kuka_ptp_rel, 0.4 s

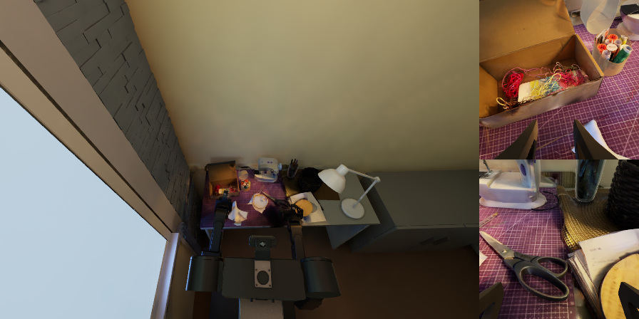R joints 5 5 0 -105 -4 0 32, 438 -221 69, 93 1 -37, 2 -100 2, 99. L joints 6 -6 -5 110 1 -3 -57, 466 184 121, 85 -6 -52, -13 -99 -11, 31. Camera -95 61 1216, 63 3 -78, 3 -100 -2

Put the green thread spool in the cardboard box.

L: PTP_REL {A1 7.87, A2 0.71, A3 -5.65, A4 -4.32, A5 -0.98, A6 -3.67, A7 -11.15}
L: GRIP(31.6)
